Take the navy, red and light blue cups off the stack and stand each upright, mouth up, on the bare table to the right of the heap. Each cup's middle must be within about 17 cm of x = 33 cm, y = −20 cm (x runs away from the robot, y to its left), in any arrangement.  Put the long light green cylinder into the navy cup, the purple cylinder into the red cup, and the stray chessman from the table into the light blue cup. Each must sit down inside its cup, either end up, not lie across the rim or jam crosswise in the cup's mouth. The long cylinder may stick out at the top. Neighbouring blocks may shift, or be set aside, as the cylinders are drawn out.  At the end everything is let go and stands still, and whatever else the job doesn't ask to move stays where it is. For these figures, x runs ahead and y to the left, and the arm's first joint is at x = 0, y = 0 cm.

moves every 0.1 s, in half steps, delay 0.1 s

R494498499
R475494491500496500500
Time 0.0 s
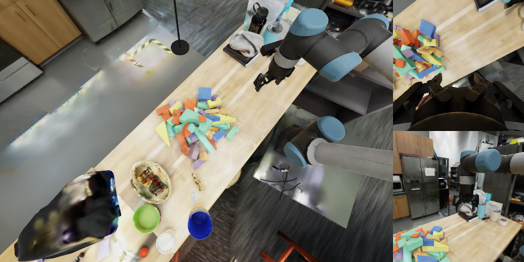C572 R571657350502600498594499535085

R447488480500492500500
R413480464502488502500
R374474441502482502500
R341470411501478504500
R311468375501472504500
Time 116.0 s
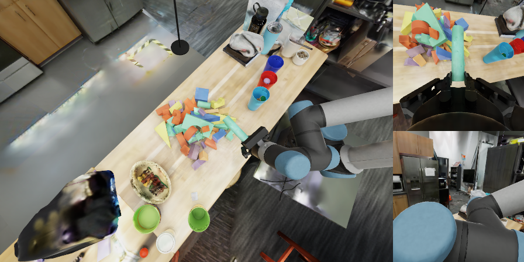C572 R553683298485587546574479564029

R490488577513498474490
R490482610515496460490
R493476643517496448490
R500470673516494436490
R511464697511492425490
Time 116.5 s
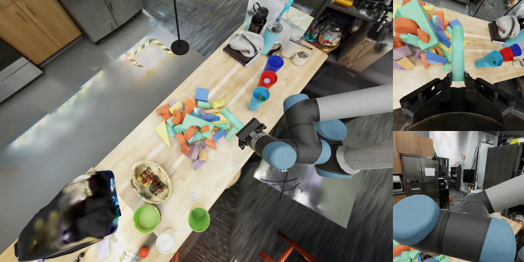C572 R552681313500585553568461563029

R526456718505492414490
R546450734498490406490
R564442745488490398490
R555454691488494421490
R571448694478494419490
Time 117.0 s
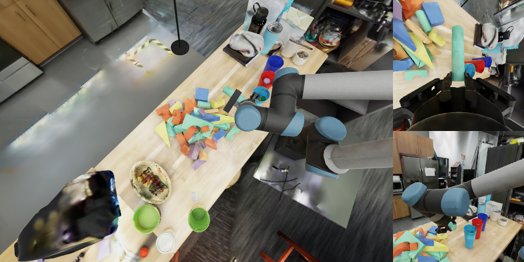C572 R558674347535576555540435565029

R587444694468496417490
R611436709455496411490
R632430719444496407490
R608444668452498428490
R619442664445498431490
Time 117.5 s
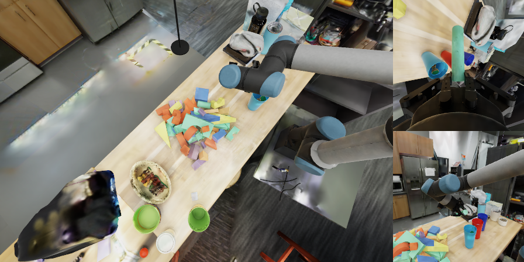C572 R572666376566563542509438578029

R629442655440500436490
R643440658432502437490
R653438653425502440490
R654440641424504446490
R645446623427504454490
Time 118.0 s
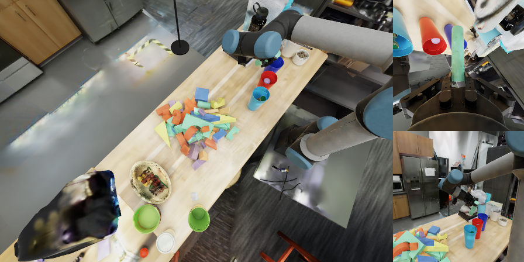C572 R593657399584548523493467594029

R630454602435504464490
R608462580446504472490
R579472557461504481490
R551482535473502489490
R529488521485502493490
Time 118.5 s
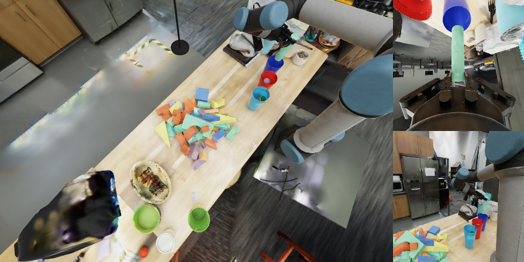C572 R609652412592539509492497600029

R514494513492500497490
R505496507
R501498504
hold
hold
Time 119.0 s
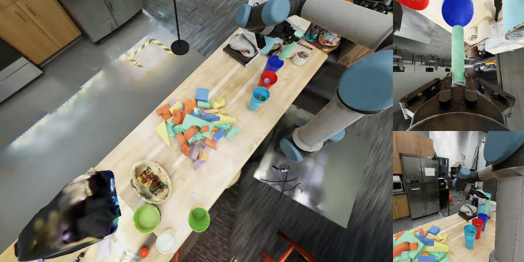C572 R611651414592537507492500600029

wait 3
R498512500500502510490
R494524499498502520490
R492536499499502530490
R492536497499500530490
R494540497498500524490
R497542495499500516490
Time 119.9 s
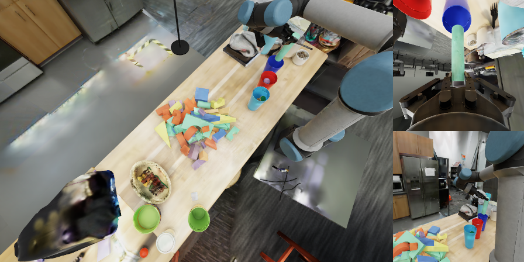C572 R610655414588547506493500600029

R499544496499500508490
R501548496
R501550496
R501552496
R501554496
